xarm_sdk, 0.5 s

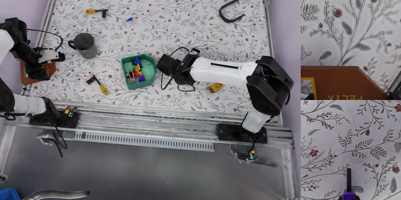R 244 -150 60, 52 -21 -83, -39 -92 -1, 11. L 190 447 86, -2 -9 -100, -93 -36 5, 77. Camera -154 -21 854, 31 2 -95, 8 -100 1
right.set_servo_cartesian([243.8, -150.2, 60.0, -179.4, -34.2, -23.2])
right.set_gripper_position(101)
left.set_servo_cartesian([190.4, 447.2, 85.6, 177.0, -4.3, -68.5])
left.set_gripper_position(702)

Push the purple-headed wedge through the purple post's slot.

right.set_servo_cartesian([249.8, -138.4, 76.9, -176.2, -37.1, -23.1])
right.set_gripper_position(0)
left.set_servo_cartesian([197.6, 448.6, 99.7, 180.0, -4.6, -69.1])
left.set_gripper_position(332)
